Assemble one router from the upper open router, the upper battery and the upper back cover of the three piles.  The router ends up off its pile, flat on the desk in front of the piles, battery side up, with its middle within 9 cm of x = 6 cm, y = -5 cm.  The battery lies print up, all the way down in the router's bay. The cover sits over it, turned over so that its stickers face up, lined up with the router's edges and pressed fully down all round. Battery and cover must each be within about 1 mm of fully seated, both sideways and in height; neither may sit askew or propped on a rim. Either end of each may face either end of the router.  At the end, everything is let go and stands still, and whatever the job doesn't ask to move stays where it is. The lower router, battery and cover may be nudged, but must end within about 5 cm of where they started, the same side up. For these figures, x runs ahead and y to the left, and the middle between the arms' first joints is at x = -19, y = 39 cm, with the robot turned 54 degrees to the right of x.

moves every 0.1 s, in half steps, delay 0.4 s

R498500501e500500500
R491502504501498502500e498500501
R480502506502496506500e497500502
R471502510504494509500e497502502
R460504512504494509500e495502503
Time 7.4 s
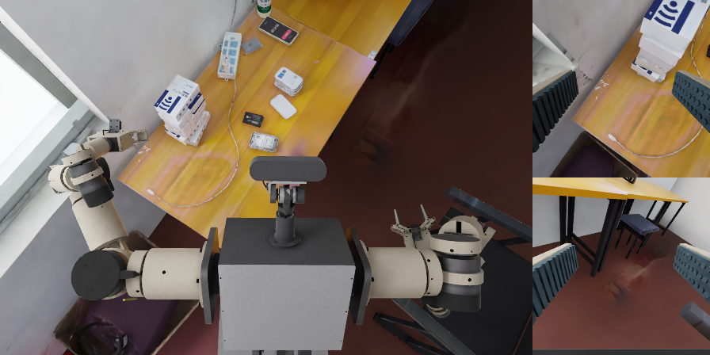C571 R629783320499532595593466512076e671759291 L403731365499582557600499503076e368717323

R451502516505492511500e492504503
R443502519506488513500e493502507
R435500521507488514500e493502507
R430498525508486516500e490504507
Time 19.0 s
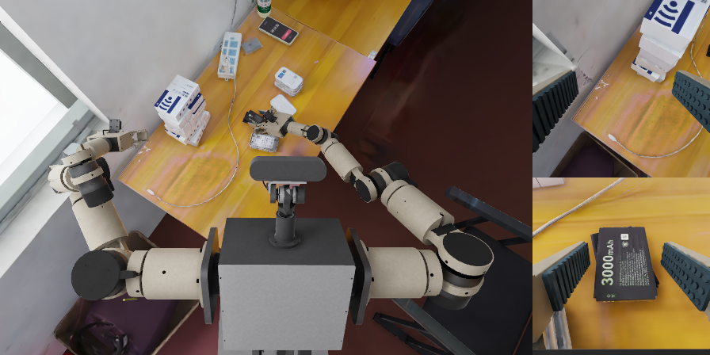C571 R493798412435559548560500580061e583736324 L403731365499582557600499503076e368717323

Re503506498
Re503508498
R499492498501500502506
R499484498
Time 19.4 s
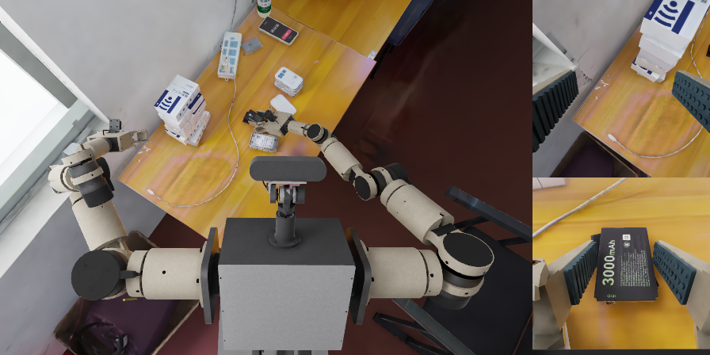C571 R493798412435559547559500581048e582734324 L403731365499582557600499503076e368717323

R508450480e558534507
R516414463e585538516
R509446463502496496500e558524512
R505488489
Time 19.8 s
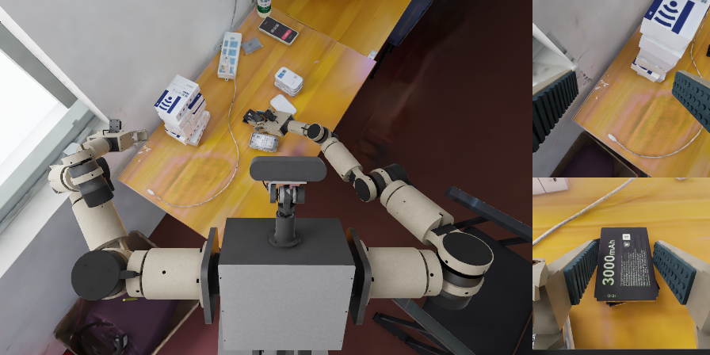C571 R493797412434558548559501581048e584737324 L403731365499582557600499503076e368717323

R502498503
R502496503
R502496503
R503498505
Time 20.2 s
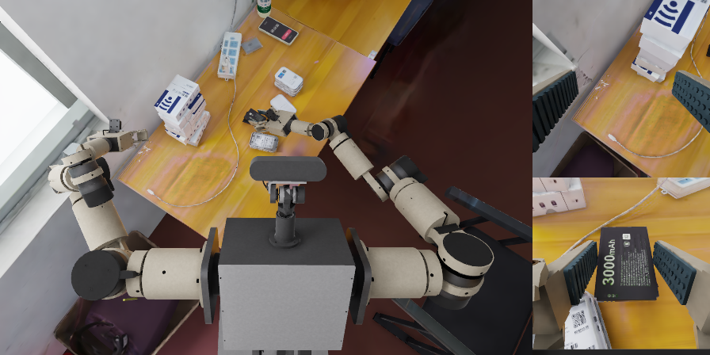C571 R494786407434559547558501581048e594742325 L403731365499582557600499503076e368717323

R503498505
hold
hold
hold
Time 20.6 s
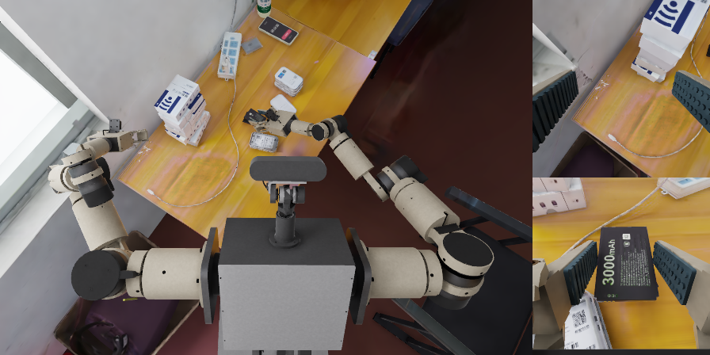C571 R494786407434559547558501581048e594742326 L403731365499582557600499503076e368717323

R503500498502498499500e504498502
R511500491502492499500e519502507
R519500482502484499500e535506510
R528502470503478498500e551508512
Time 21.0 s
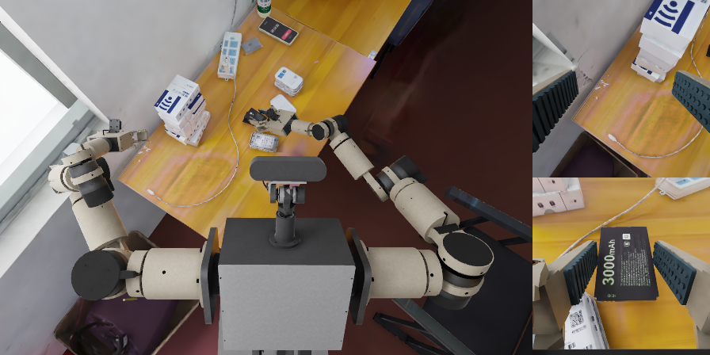C571 R495786407434558547559500581048e595742326 L403731365499582557600499503076e368717323

R533506456503474498500e563508511
R536512442501470497500e569506510
R538514434499470498500e568502508
R537514437497474499500e561502505
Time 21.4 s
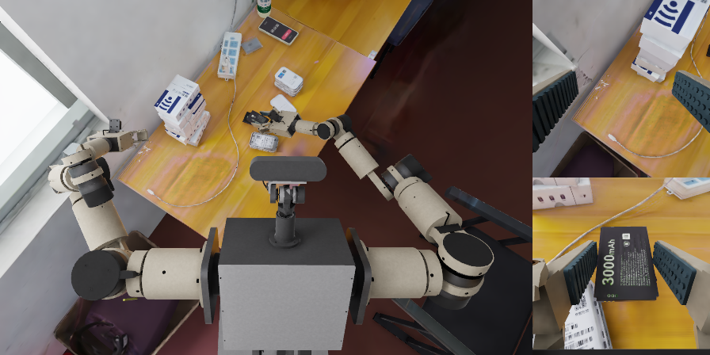C571 R497786404430558542551499586048e600743327 L403731365499582557600499503076e368717323

R531514449497480499500e547500502
R518508469497488499500e527498501
R508504487e510500501
R502500499
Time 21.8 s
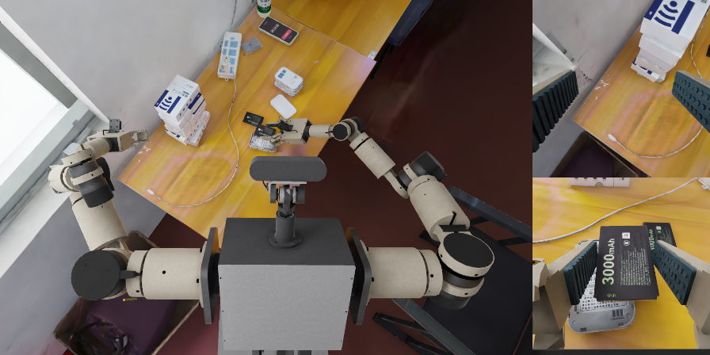C571 R505788390423559525531499595048e614744329 L403731365499582557600499503076e368717323

hold
hold
hold
hold
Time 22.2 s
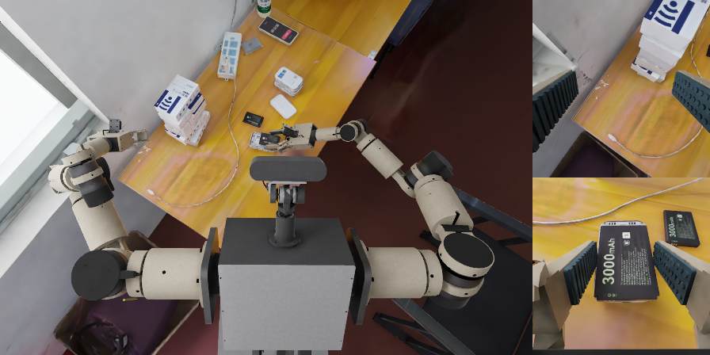C571 R508789385422560518523501597048e619744329 L403731365499582557600499503076e368717323

R488506503e487502499
R465522509503502498500e462504497
R463524505e459502496
R480510499e479502497
R496502498
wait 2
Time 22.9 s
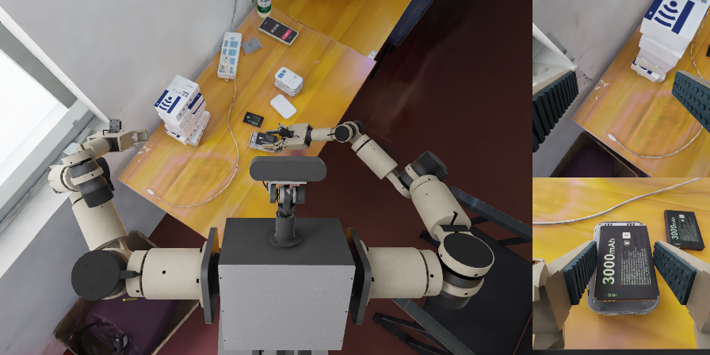C571 R504792386423560520524499597048e615745329 L403731365499582557600499503076e368717323

hold
R501500502
hold
hold
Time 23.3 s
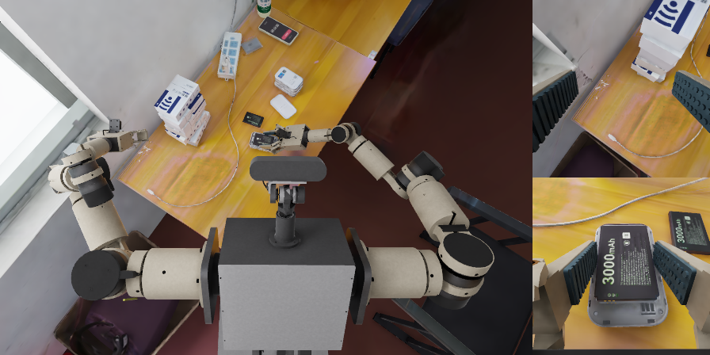C571 R502793386422560520524499597048e613745328 L403731365499582557600499503076e368717323

R500502500
R500506500
R500506500
hold
hold
R500500500500500500514
R500500500500500500506
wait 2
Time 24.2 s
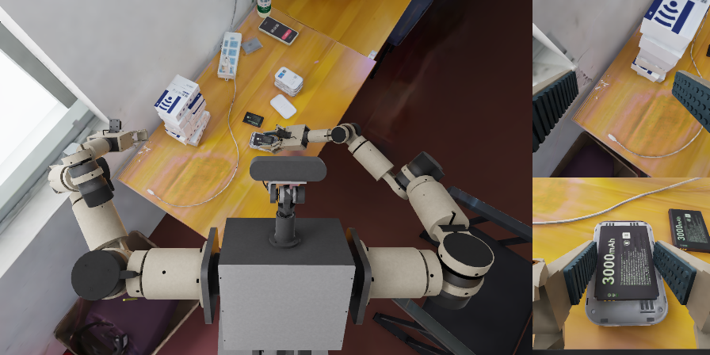C571 R502794386422560520524499597048e613745328 L403731365499582557600499503076e368717323

hold
hold
hold
R500492500
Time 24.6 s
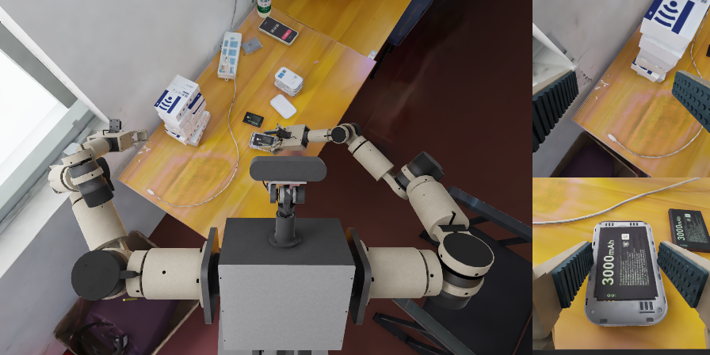C571 R502794386422560520524499597055e613745328 L403731365499582557600499503076e368717323

R498484501
R498486501501500502472
R500492500501500502472
R500498500500500500481
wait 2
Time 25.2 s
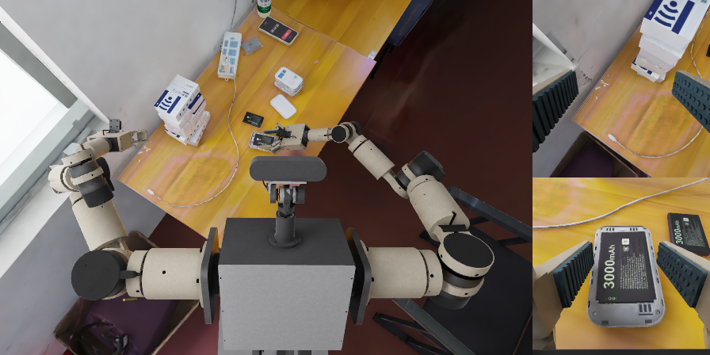C571 R502792386422560520524499597050e613744329 L403731365499582557600499503076e368717323

hold
R500502500
R500504500
R500504500
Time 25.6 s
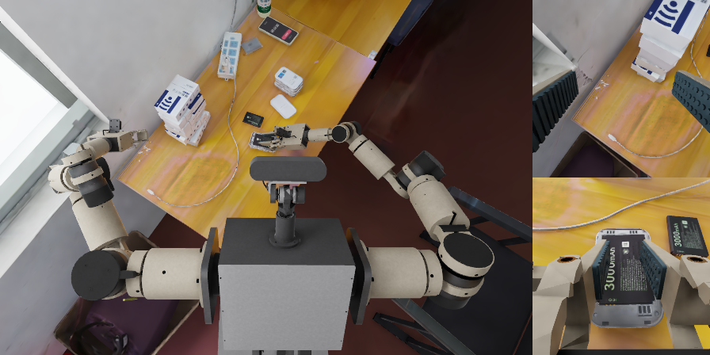C571 R502791386422559520524499597026e613744329 L403731365499582557600499503076e368717323

R500504500
R500504500
R499504498
R500504500
R500504500
hold
